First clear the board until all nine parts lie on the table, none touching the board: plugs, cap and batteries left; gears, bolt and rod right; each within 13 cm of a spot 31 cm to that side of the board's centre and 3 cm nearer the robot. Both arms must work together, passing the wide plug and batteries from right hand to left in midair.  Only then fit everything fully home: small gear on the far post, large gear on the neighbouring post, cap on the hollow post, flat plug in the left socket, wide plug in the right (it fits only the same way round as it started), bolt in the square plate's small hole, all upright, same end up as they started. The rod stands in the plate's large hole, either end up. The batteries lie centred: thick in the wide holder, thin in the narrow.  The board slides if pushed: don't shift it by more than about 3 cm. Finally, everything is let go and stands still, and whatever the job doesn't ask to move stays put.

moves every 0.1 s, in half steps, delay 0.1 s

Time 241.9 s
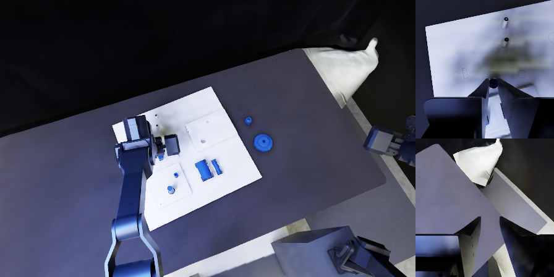C567 R621654314519581555594501466028 L453692325489587549598501520010

L501506498
L500506500
L501504498
L501504498
L501504498
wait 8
L500502500500498500516
L500504500500498500516
L500502500500500500510
hold
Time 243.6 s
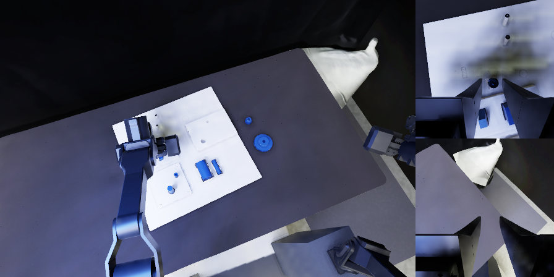C567 R621654314519581555594501466028 L453694325489587548598501520027

L499494502
hold
hold
L500486500500500500505
L502476501500500500505
L500468500
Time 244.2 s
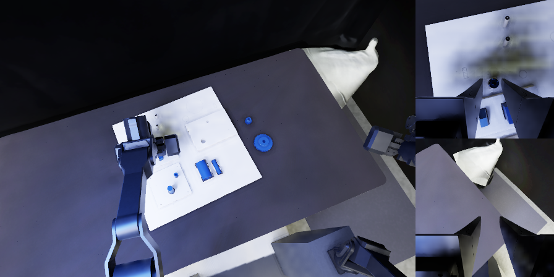C567 R621654314519581555594501466028 L453692325489587548598501520028

L500480500
L500480500
L501478498
L498470499
L500478500
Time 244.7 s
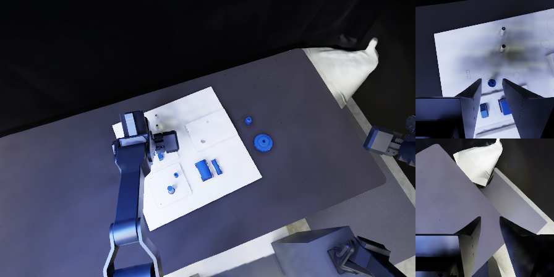C567 R621654314519581555594501466028 L453685325489587548598501520030

L500492500
hold
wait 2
L517500515502504501500
L566502551508516502500
L639502593515532501500
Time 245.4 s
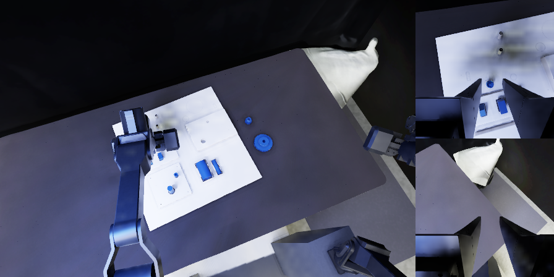C567 R621654314519581555594501466028 L456684327490586549598501518030

L707508613520544501500
L754510610524548501500
L778512583526550497500
L770514550522548495500
L725514519518538495500
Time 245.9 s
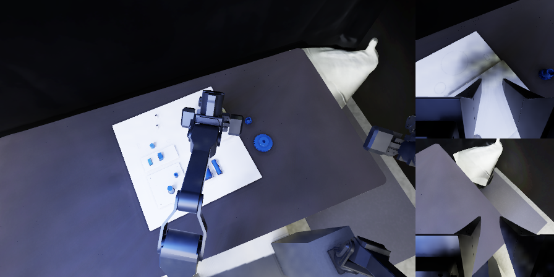C567 R621654314519581555594501466028 L518688351515574565597501476030

L643508504511524496500
L555504501505508498500
L508500502
hold
hold
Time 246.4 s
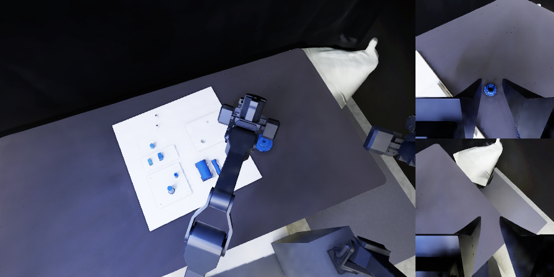C567 R621654314519581555594501466028 L536690352523571567594501467030

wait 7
L497510501
L500522500
L498526499
L500522500
L500518500
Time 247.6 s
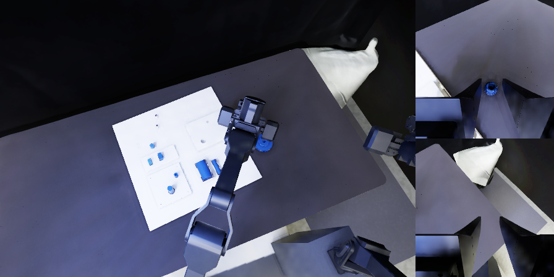C567 R621654314519581555594501466028 L536693352523571567594501467030

L500512500
L503508499
L500504500497502501495
L500502500498502499495
L501502498500502500492
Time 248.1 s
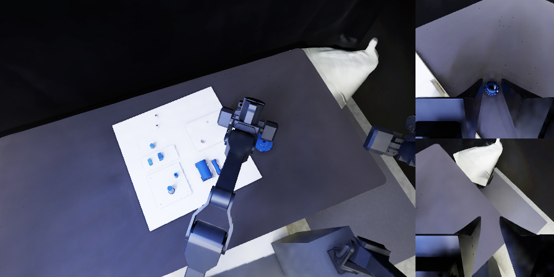C567 R621654314519581555594501466028 L535694352523571566594501467023

L501504498500500500492
L502500501500500500492
L500498500500500500494
L500500500500500500495
L500500500500500500494
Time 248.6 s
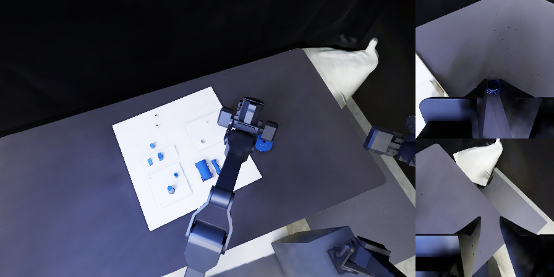C567 R621654314519581555594501466028 L536694352523571566594500466014

L500500500500500500495
L500500500500500500495
L503500499500500500506
L500486500
L500476500
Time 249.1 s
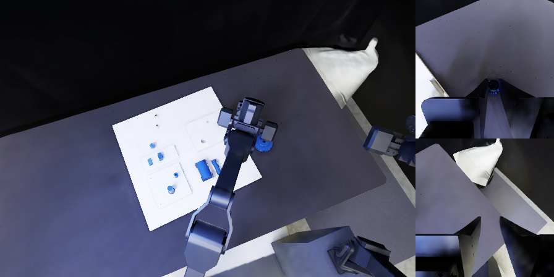C567 R621654314519581555594501466028 L536694352523571566594500466012

L498472499
L498472499
L498470499
L499472497
L498482499
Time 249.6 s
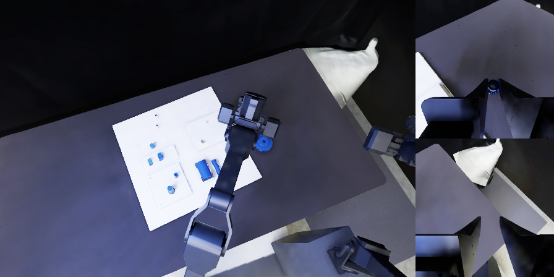C567 R621654314519581555594501466028 L536687352523571566594500466012

L500496500
hold
hold
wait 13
L477500506500496500500
L416500521500486500500
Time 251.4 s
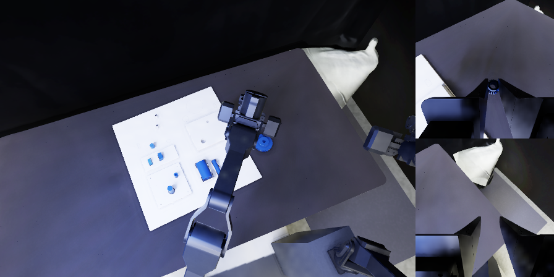C567 R621654314519581555594501466028 L535686352523571566594501467012

L337502536500472500500
L272498537502460501500
L237498522502454501500
L233500502500454500500
L254498483500456500500
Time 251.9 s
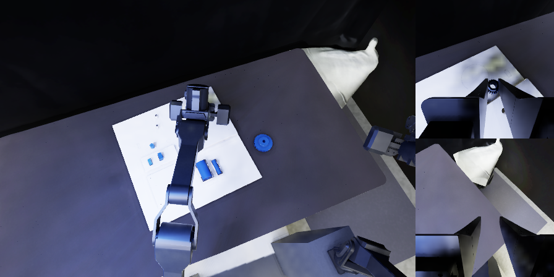C567 R621654314519581555594501466028 L481686358500571571600501500012

L304498472500466500500
L384496478502480501500
L454500489502492501500
L496500498
L504498500
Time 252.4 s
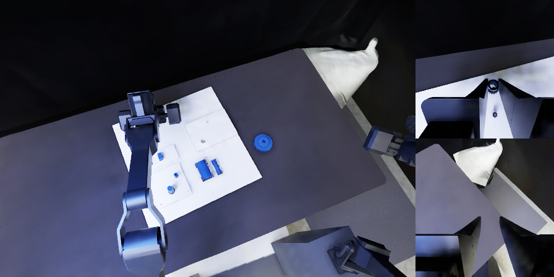C567 R621654314519581555594501466028 L454686355488570570599501517012

hold
hold
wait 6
L501508498
L499512497497500501500
L498510499
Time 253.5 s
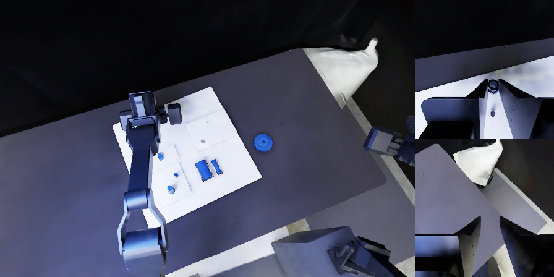C567 R621654314519581555594501466028 L454686354488570570599501517012

L500504500
hold
L500504500
L499504502
L499506502
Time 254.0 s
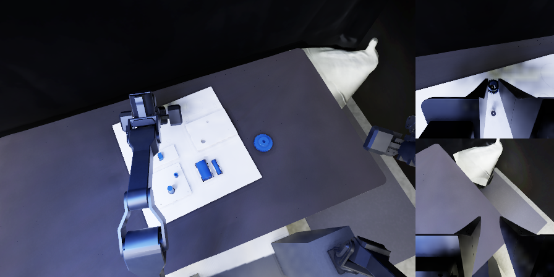C567 R621654314519581555594501466028 L454687354488571569599501516012

L499506502
L500508500
L500504500
L500510500
L499510502
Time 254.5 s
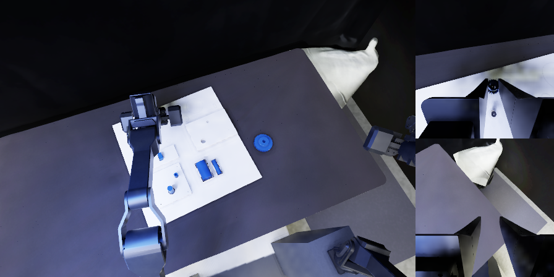C567 R621654314519581555594501466028 L454689354488571569599501516012

L499508502
L500510500
L500510500
L500508500
L500510500
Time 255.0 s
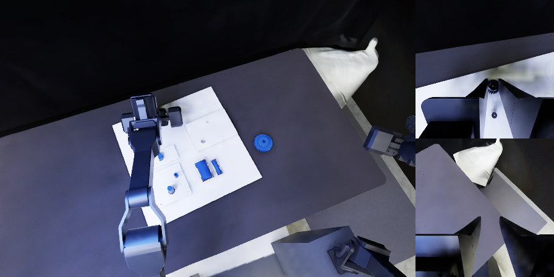C567 R621654314519581555594501466028 L454690354488571569599501516012

L500512500
L499508502
L500512500
L500510500
L500506500
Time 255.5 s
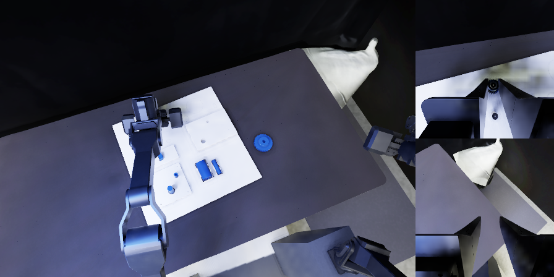C567 R621654314519581555594501466028 L454692354488571569599501516012

L498508499
L500504500
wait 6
L498500499500500500515
L500502500500500500515
L500500500500500500509
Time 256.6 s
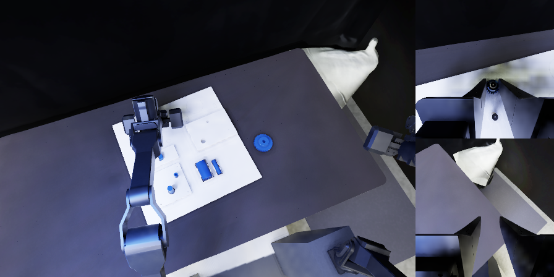C567 R621654314519581555594501466028 L454693354488571569599501516024

hold
hold
hold
hold
L500490500500500500512
L502476501500500500512
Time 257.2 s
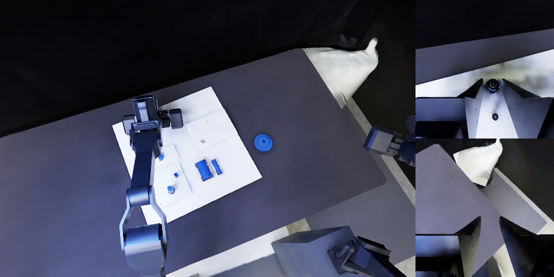C567 R621654314519581555594501466028 L454693354488571569599501516033

L500476500500500500505
L500476500500500500509
L500474500500500500511
L500476500500500500506
L499486502
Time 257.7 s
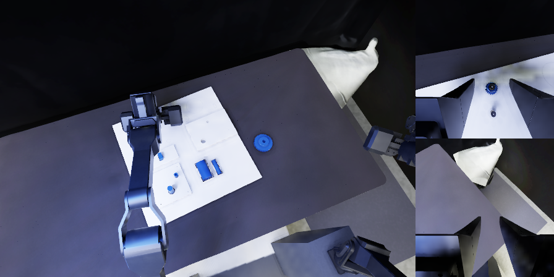C567 R621654314519581555594501466028 L454687354488571569599502516049

hold
hold
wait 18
L523502503500504500500
L584506506494514499500
L666512502487530498500
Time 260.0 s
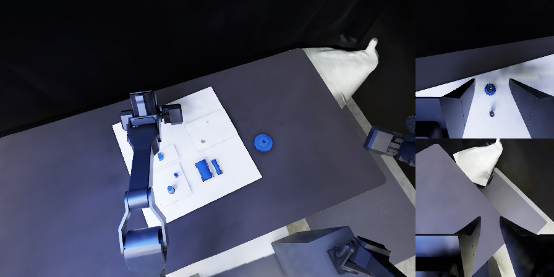C567 R621654314519581555594501466028 L457687355489571569599502515049

L735512489483542498500
L772512465479548501500
L782512439477552502500
L766512413478552505500
L729508401480546504500
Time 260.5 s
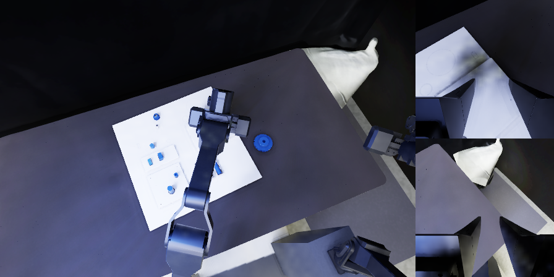C567 R621654314519581555594501466028 L524689344515583554596502471049

L674508410485536504500
L603502441492522503500
L539502475496508503500
L506500496
hold
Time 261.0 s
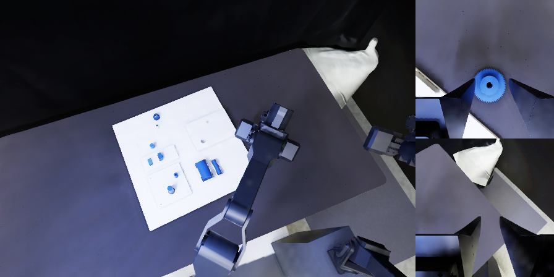C567 R621654314519581555594501466028 L547689331522587545589501455049

hold
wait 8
L500510500
L500520500
L499520502
L502518501
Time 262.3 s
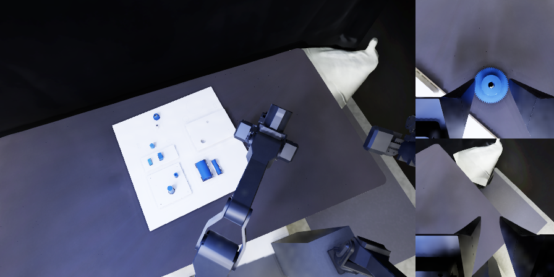C567 R621654314519581555594501466028 L547693331521587545589501455049

L502514501
L500510500
hold
L497498501500498500495
L500500500499500497495
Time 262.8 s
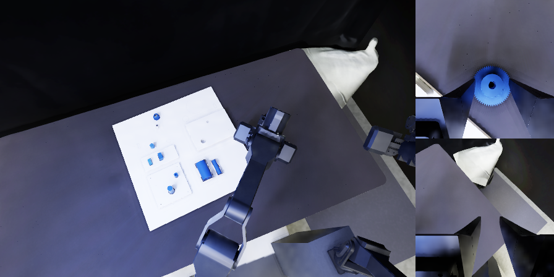C567 R621654314519581555594501466028 L547695331521587545589501455047

L502500501501500498492
L500498500500500500492
L500498500500500500492
L502498501500500500492
L500500500500500500495
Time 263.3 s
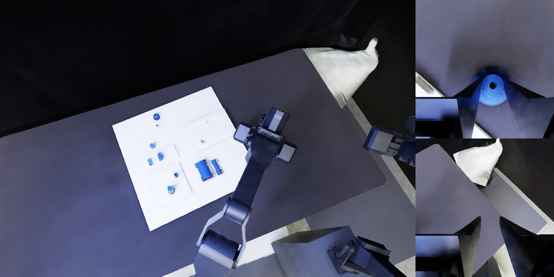C567 R621654314519581555594501466028 L547695331522587545589501455032

L500500500500500500492
L498502499500500500492
L502500501500500500495
L500500500500500500492
L500500500500500500495
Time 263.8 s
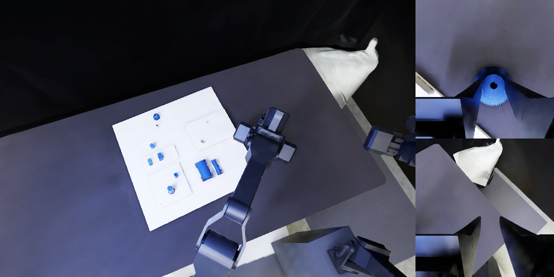C567 R621654314519581555594501466028 L547695331522587545589501455030

L500502500500500500495
L500486500500500500506
L498476499
L500468500
L500470500
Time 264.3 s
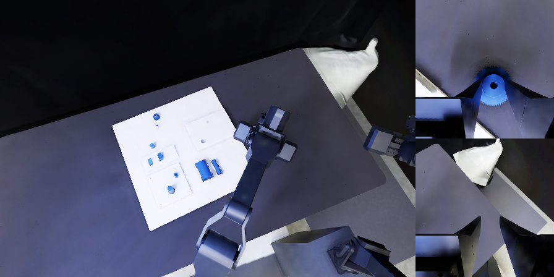C567 R621654314519581555594501466028 L547691331521587544589501455030

L499470502
L500468500
L500478500
L502490501
hold
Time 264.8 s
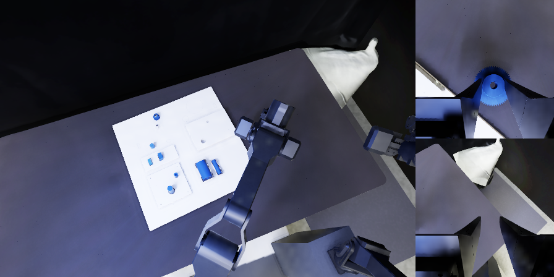C567 R621654314519581555594501466028 L547686331521587544589501455030

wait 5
L479498510500496500500
L429500532500486500500
L355500560500470500500
L289498570499458502500
L248498563499452502500
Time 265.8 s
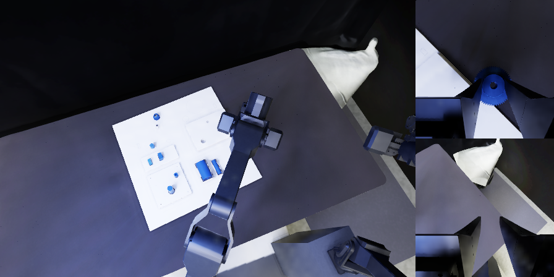C567 R621654314519581555594501466028 L523686341513587547596501472030

L227498544499448502500
L229500520498448499500
L258500499498454499500
L310498487500464500500
L387500485500480500500
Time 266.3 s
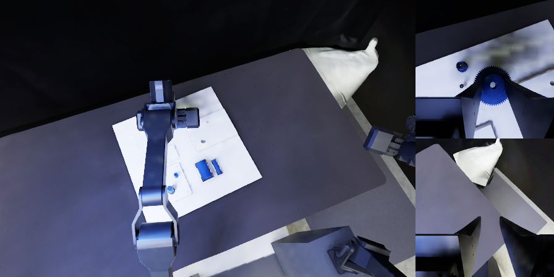C567 R621654314519581555594501466028 L465686346494587548599501510030

L455500491500492500500
L495500497
hold
hold
hold
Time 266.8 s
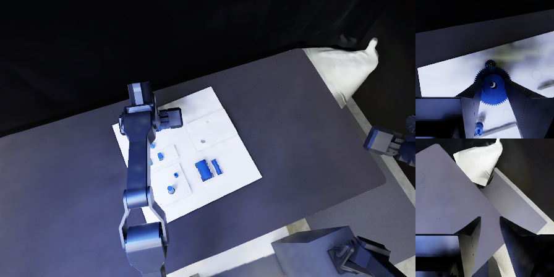C567 R621654314519581555594501466028 L456686345491588547599501516030

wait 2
L500506500
L500512500497500501500
L500512500
L498504499
hold
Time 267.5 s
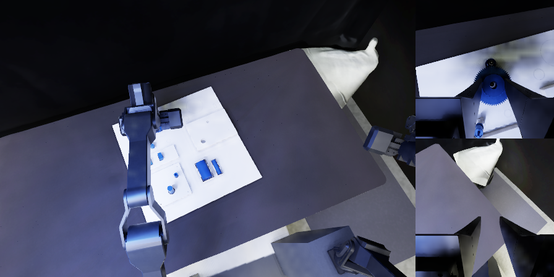C567 R621654314519581555594501466028 L456687345491588547599501516030

L500502500
L499504502
L500508500
L500508500
L500508500
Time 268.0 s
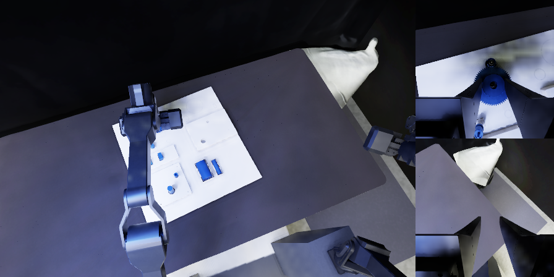C567 R621654314519581555594501466028 L456688345491588547599501516030

L500506500
L499506502
L500510500
L500506500
L500510500
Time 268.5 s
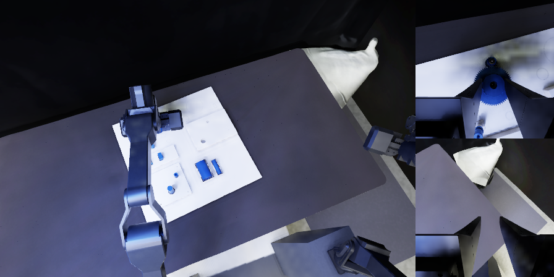C567 R621654314519581555594501466028 L456690345491588547599501516030

L497508501
L500510500
L500510500
L500508500
L500510500
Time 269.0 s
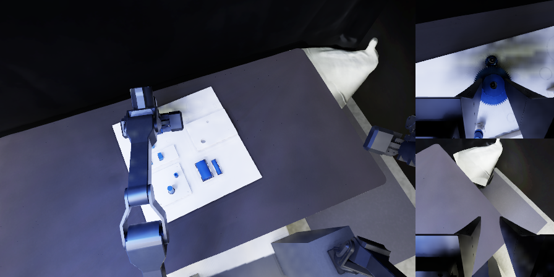C567 R621654314519581555594501466028 L456692345491588547599501516030

L500508500
L499510502
L499506502
L500506500
L501504498
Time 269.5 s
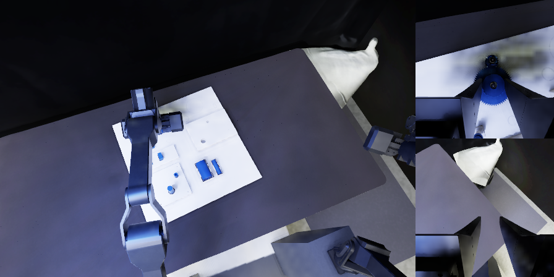C567 R621654314519581555594501466028 L456693345491588547599501516030

L501506498
L501506498
hold
L500502500500500500514
L498502499500500500513
L500502500500500500508
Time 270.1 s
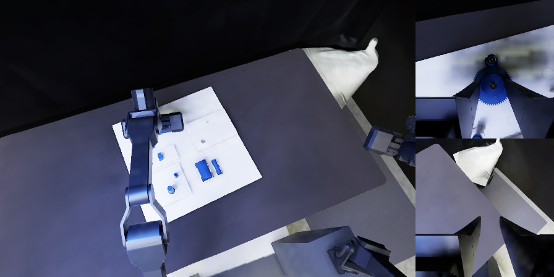C567 R621654314519581555594501466028 L456693345491588547599501516040

hold
hold
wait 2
L502486501
L498476499
L500468500
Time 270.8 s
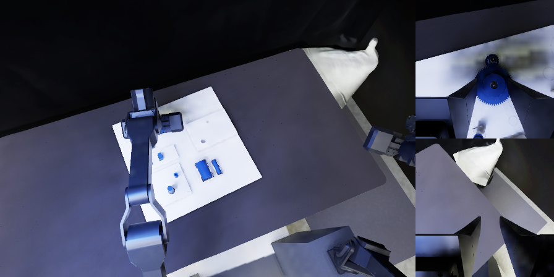C567 R621654314519581555594501466028 L455693345491588547599501516042

L500470500
L500482500
L500492500
hold
hold
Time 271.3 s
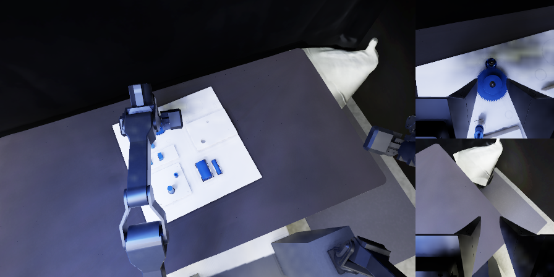C567 R621654314519581555594501466028 L455688345491588547599501516042

L499494497
L496482489
L490468475501498498500
L487450463503496499500
L487440449502494501500
L485430435502494501500
L486426424504494500500
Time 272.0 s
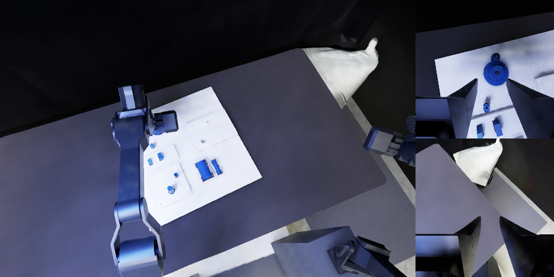C567 R621654314519581555594501466028 L453677336490587548598501519042

L484426410504494500500
L488432398504492502500
L490436393504492502500
L496446386504492500500
L498456381504492500500
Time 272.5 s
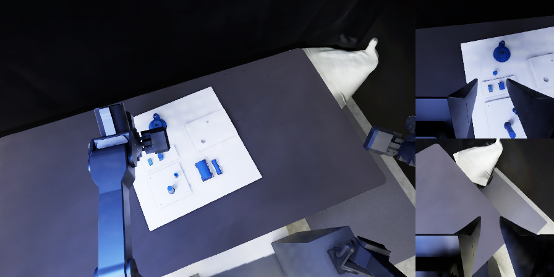C567 R621654314519581555594501466028 L450659313486585550597501525042

L503466381504492502500
L505480386502492501500
L508488393504492502500
L511498401504492500500
L510508411502494501500
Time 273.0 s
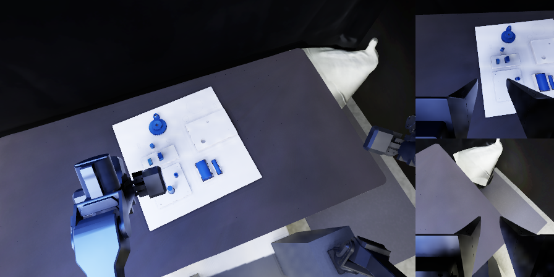C567 R621654314519581555594501466028 L451652282481583552595501532042

L508510426502494501500
L510510440
L506508456502496501500
L503506475
L503502490
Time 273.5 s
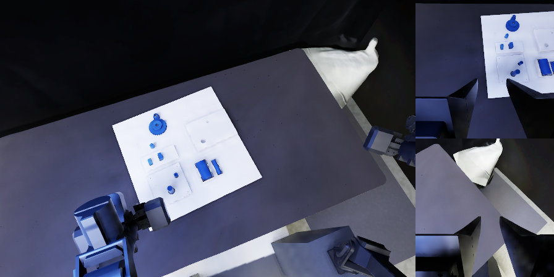C567 R621654314519581555594501466028 L452654269479582553594501535042

hold
hold
hold
hold
hold
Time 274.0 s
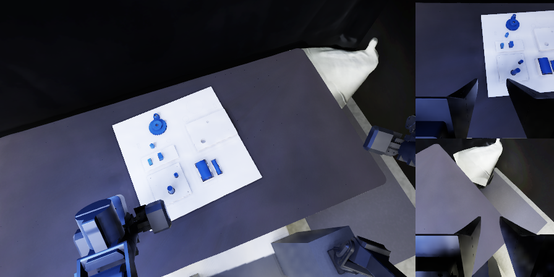C567 R621654314519581555594501466028 L453654268479582553593501535042

hold
hold
hold
hold
hold
